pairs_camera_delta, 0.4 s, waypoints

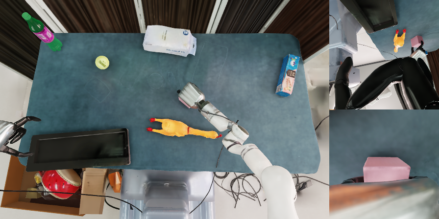R 117 -60 890, -3 14 99, -77 -63 7, 67, tips -20 83 131, -31 139 143, -31 76 88, -43 82 70, -59 83 59. L -444 93 638, 77 19 61, 18 -98 8, 104, tips 31 65 137, 45 159 139, 41 79 87, 54 82 72, 65 80 56. Camera 899, -2 -25 -97

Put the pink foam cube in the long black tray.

R: position x=-47 y=-1 z=-54 rotation rx=-0.3 ry=-0.8 rz=-4.7 grip=-44 thumb thumb_x=+0 thumb_y=-1 thumb_z=+1 index index_x=+0 index_y=-1 index_z=+0
